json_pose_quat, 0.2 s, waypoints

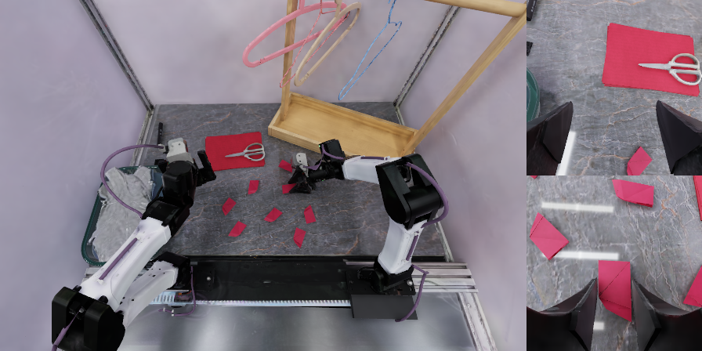R 318 -44 45, -7 90 -44, 100 7 0, 33. L 313 274 182, 92 14 -36, 21 -97 14, 84. Camera -99 27 857, 49 4 -87, 3 -100 -3
{"right": {"position": [0.318, -0.044, 0.045], "rotation": [0.389, -0.578, -0.621, -0.358], "gripper": 0.033}, "left": {"position": [0.313, 0.274, 0.182], "rotation": [0.001, -0.815, -0.127, -0.566], "gripper": 0.084}}

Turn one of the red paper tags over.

{"right": {"position": [0.316, -0.020, 0.094], "rotation": [0.138, -0.528, -0.808, -0.223], "gripper": 0.027}, "left": {"rotation": [0.001, -0.812, -0.124, -0.570]}}
